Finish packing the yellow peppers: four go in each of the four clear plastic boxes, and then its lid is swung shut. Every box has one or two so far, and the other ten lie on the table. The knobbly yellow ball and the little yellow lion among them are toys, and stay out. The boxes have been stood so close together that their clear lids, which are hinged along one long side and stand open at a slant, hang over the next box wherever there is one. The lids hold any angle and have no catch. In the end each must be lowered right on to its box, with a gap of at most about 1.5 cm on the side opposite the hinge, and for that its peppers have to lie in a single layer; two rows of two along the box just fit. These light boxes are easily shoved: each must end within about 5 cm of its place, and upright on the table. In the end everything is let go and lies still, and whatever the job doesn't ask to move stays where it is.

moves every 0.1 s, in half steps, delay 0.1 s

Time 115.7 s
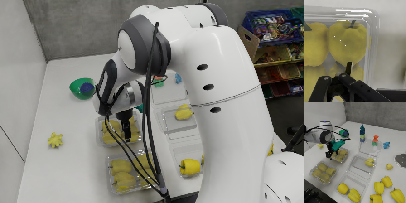C541 R470695413502599489526489404087e510546350

R511506494
R511504494
R511504494
R511504494
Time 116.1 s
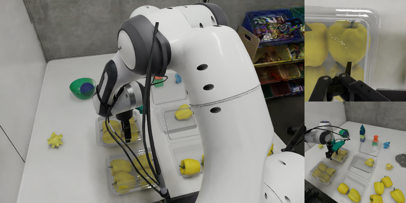C541 R470696413502599490525490404087e510545350

R511504494
R511504494
R514480494499504499500
R515458492500506497500
R544450491500522497500
R569444490500536497500
R590446488500548497500
R601452485500552497500
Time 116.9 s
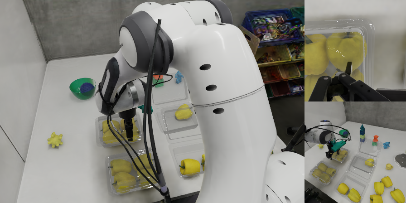C541 R477692413502599490511490401087e512542348

R603460483501556499500
R603464483501556499500
R600468483501556499500
R598470485501556501500
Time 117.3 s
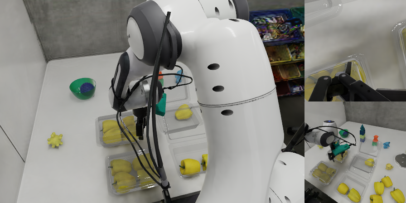C541 R492690413502600490483491402087e516537346

R597470483501556501500
R597472483503558500500
R596472485503558500500
R594472486503558500500
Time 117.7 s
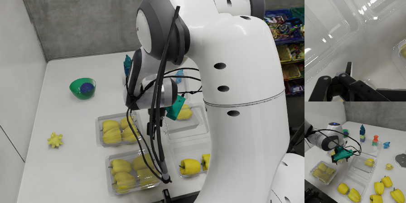C541 R509689412500600491452493412087e521534345

R591474486501556501500
R593474488501556501500
R593476488503556500500
R593476488503558500500
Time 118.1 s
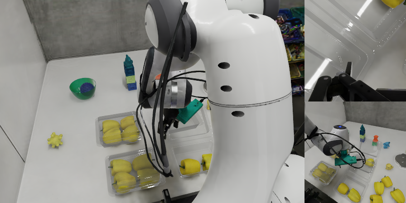C541 R524688411500600493429495429087e525532344

R590478488504558501500
R590478488503556503500
R590478488503556503500
R590480491503556503500
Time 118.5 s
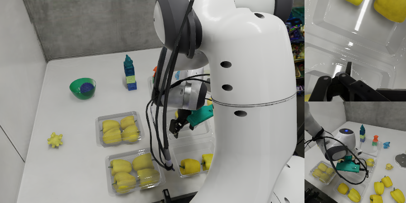C541 R537688410499600494414496449087e528531344

R589480492504558501500
R589480492503558500500
R587482491503556500500
R586484492504556501500
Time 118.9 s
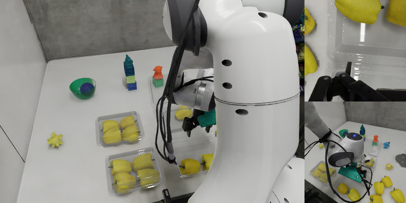C541 R552687409499600495403498476087e532531345

R587486494504556501500
R589488495504556501500
R590490496503558500500
R590494496501558501500
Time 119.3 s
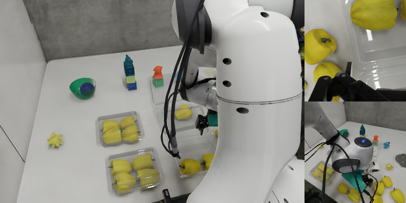C541 R567686408499600498400500505087e536531346

R589498498501556501500
R586500501501554501500
R561502505501540501500
R553502508501536501500
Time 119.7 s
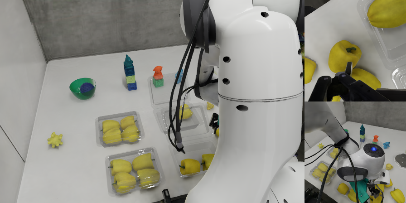C541 R581686406501600499405501532087e539532347

R546502509500532503500
R544502511500530503500
R539502511502526504500
R532502510500522506500
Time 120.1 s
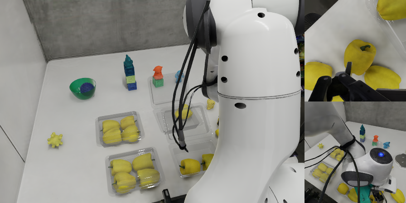C541 R589686406502600500412502547087e541533349

R524502509500520506500
R520502508500516506500
R514502508500514506500
R514502508499514507500
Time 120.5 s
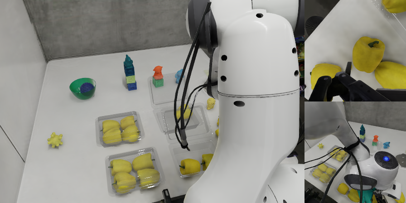C541 R592687406503600501415502553087e542534350

R514502508499514507500
R514500508499514507500
R507500510499510507500
R502498510499506507500
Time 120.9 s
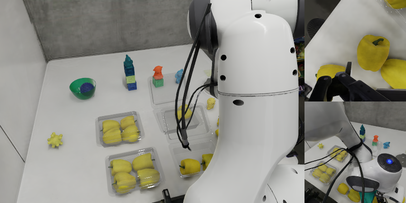C541 R595687406503600501418502558087e542535351

R496498510499502507500
R495498509499502507500
R495498509499502507500
R495498509499502507500
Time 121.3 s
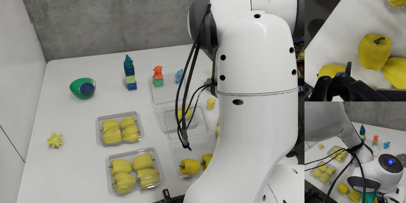C541 R595688406502600500419502558087e543535351

R496496507
R499498504
hold
hold
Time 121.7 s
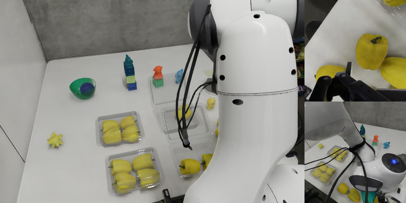C541 R595687407500600500419500559087e543536351

hold
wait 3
R500520500500496500500
R500542500500494500500
R500572503501494499500
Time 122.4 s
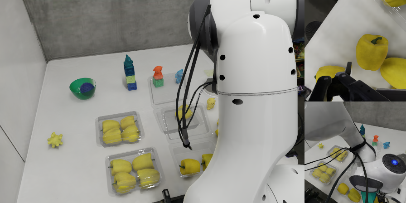C541 R594690406499600500419499558087e544538353

R504592504501494499500
R509586505501494496500
R510578507501496496500
R510566509503498494500
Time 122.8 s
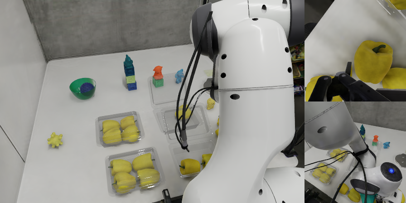C541 R594700405498600499418499557087e546544358

R508552512503498494500
R508542512503498494500
R506526511504498496500
R506514511504498496500
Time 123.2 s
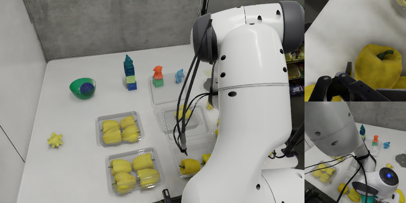C541 R594708406498600498418499557087e547549362

R506504508504498496460
R506500508504500496460
R505498507504500496460
R505498507504500496460
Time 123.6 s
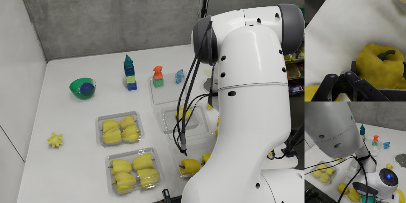C541 R594708406498600499418499557067e548550363

R503500503503498497468
R501500501503498497470
R501500499501500499470
R500500497500500500470
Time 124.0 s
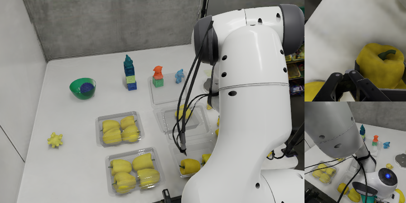C541 R595708407500600500417500556065e548550363

R498500496
R498500496
R498500496
R498500496
R495490482
R492478468
R490442466500502500490
R488406475500504500490
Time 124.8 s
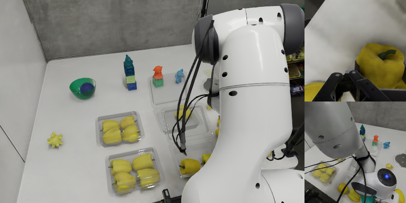C541 R595708405500600500417500556065e547548361

R454384485501516501490
R416374488500530503490
R385396483499536504490
R376420478497536506490
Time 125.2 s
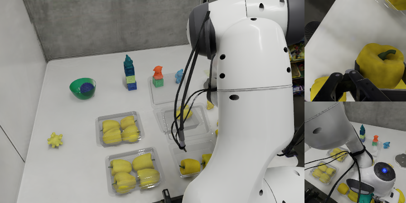C541 R589694405502600502423500564065e541540354

R383440474496534504490
R393454472496532504490
R400458473496532504490
R403462476496532504490
